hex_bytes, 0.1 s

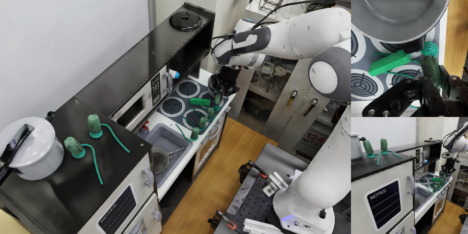R 189 884 749, -22 95 -20, 74 3 -67, 19. Camera 964, 0 81 59, 100 0 0

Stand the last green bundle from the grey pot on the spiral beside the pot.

802802804800800800FFF
